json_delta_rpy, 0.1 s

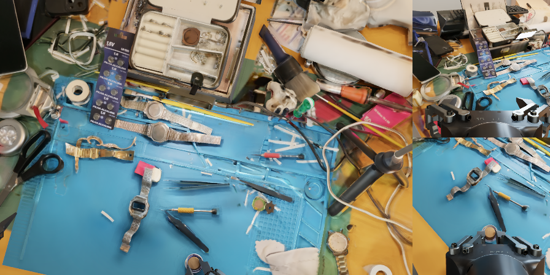R 302 1 26, 33 40 -86, 77 -64 0, 18. L 306 324 124, 79 -24 -57, -29 -96 0, 103. Camera 355 0 770, 21 7 -98, 34 -94 0

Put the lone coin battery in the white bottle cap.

{"right": {"position": {"x": -0.2, "y": -0.2, "z": -0.3}, "grip": 0.30}}
